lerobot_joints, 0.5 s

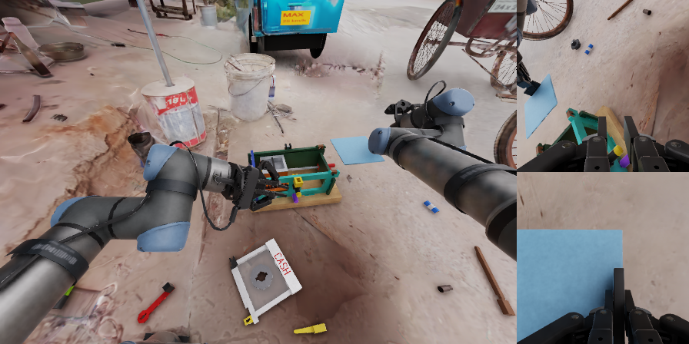R joints -93 -109 -92 -39 97 -12, 717 -445 243, 49 9 -86, 18 -98 0, 10. L joints -88 -70 -126 -56 34 119, 385 -34 346, 20 -82 -53, -70 26 -66, 17. Camera 94 4 750, 66 6 -75, 6 -100 -3
{"right_j1.pos": -92.8, "right_j2.pos": -109.4, "right_j3.pos": -91.6, "right_j4.pos": -39.4, "right_j5.pos": 97.0, "right_j6.pos": -12.1, "right_grip.pos": 12, "left_j1.pos": -88.0, "left_j2.pos": -70.1, "left_j3.pos": -125.8, "left_j4.pos": -56.3, "left_j5.pos": 34.0, "left_j6.pos": 119.3, "left_grip.pos": 20}

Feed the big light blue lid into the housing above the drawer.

{"right_j1.pos": -92.7, "right_j2.pos": -112.5, "right_j3.pos": -95.1, "right_j4.pos": -32.9, "right_j5.pos": 96.9, "right_j6.pos": -11.8, "right_grip.pos": 0, "left_j1.pos": -88.0, "left_j2.pos": -70.1, "left_j3.pos": -125.8, "left_j4.pos": -56.3, "left_j5.pos": 34.0, "left_j6.pos": 119.3, "left_grip.pos": 20}
